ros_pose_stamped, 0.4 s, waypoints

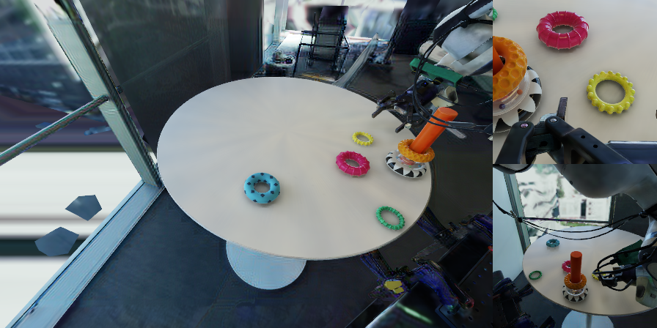R 545 -188 60, 5 82 -57, 100 -5 2, 88. Camera 279 494 462, 60 -34 -72, -50 -87 0
pose: {position: {x: 0.5446, y: -0.1878, z: 0.0602}, orientation: {x: -0.641, y: -0.613, z: -0.340, w: 0.313}}
gripper: {position: 0.0882}

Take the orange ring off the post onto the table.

pose: {position: {x: 0.4329, y: -0.2047, z: 0.1091}, orientation: {x: -0.712, y: -0.528, z: -0.372, w: 0.274}}
